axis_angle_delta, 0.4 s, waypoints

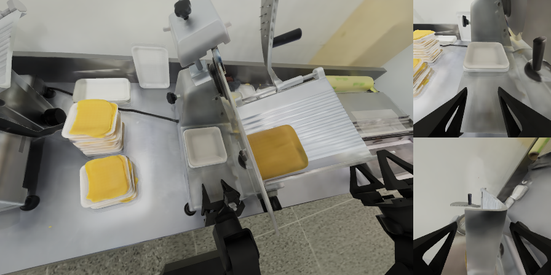R 500 -302 319, 100 -2 1, 0 -47 -88, 99. L 535 20 131, 93 5 -37, 5 -100 0, 57. Camera 470 137 580, 44 -25 -86, -20 -96 18

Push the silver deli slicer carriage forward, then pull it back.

right position: 1.8 0.1 -0.4; rotation: -0.05 0.65 0.76 1.2; gripper: 8.5
left position: -0.7 -0.4 0.0; rotation: 0.03 -0.04 -1.00 0.8; gripper: 5.7
